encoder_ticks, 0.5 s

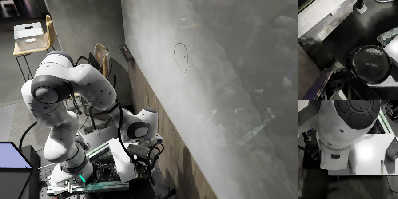R joints -20 -4 4 -156 -34 136 -36, 309 -159 132, -28 -32 -90, -75 67 -1, 62. Camera 153 -658 1107, 28 69 -67, 93 -38 0
1825,2006,2090,275,1662,3596,1638,62

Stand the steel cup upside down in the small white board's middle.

1890,2023,2155,308,1841,3491,1812,21
